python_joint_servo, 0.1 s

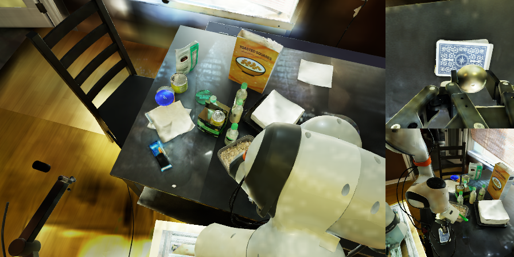R joints -20 5 2 -174 29 181 -30, 257 -124 81, 2 -1 -100, 28 96 0, 39. Camera 8 126 1035, 46 6 -89, 12 -99 0
arm.servo_j([-0.352, 0.094, 0.042, -3.036, 0.503, 3.152, -0.520])
arm.gripper.move(0.039)

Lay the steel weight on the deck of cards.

arm.servo_j([-0.476, 0.178, 0.153, -2.991, 0.514, 3.206, -0.548])
arm.gripper.move(0.000)
